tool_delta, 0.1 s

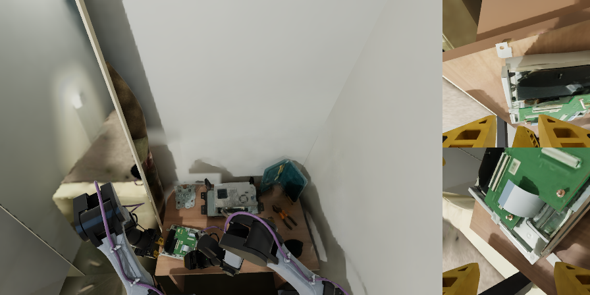R -101 945 241, -69 71 14, 71 62 34, 54. L -244 931 277, 46 89 -2, 23 -10 97, 28. Camera 1005, 1 74 67, 100 -2 0

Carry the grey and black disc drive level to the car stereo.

R501497500500502501501 L493495503501495497499
